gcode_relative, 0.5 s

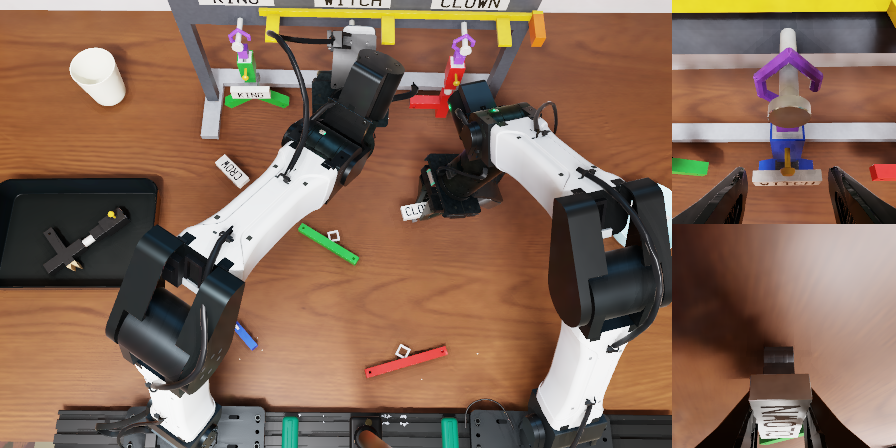R 346 -96 36, -10 40 -91, -97 -23 1, 22. L 486 26 195, 84 -2 -54, -2 -100 0, 44. Camera 10 43 892, 34 1 -94, 1 -100 0

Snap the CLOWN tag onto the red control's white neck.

T1 G91 G1 X4.4 Y-1.7 Z34.2 A0.5 B-3.8 C-0.5 S4.9
T2 G91 G1 X0.0 Y0.0 Z0.0 A0.0 B0.0 C0.0 S44.2
